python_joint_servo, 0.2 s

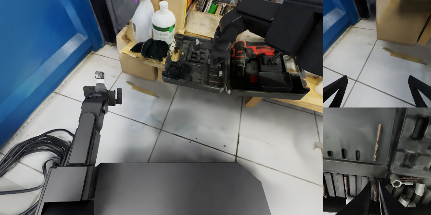R joints -75 17 92 -30 -47 66 46, 695 -197 26, 1 2 -100, 100 -7 1, 13. L joints 6 -8 0 86 -1 -1 -34, 607 268 -38, 84 9 -53, 1 -99 -15, 99. Torso joints 320. Base. Camera 220 26 478, 50 0 -87, 0 -100 0
right.servo_j([-1.301, 0.290, 1.602, -0.525, -0.826, 1.146, 0.798])
right.gripper.move(0.013)
left.servo_j([0.097, -0.136, 0.007, 1.505, -0.011, -0.012, -0.596])
left.gripper.move(0.099)
torso.move(0.320)
base.move(0.000, 0.000, 0.000)

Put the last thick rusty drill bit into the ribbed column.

right.servo_j([-1.294, 0.283, 1.603, -0.511, -0.831, 1.151, 0.798])
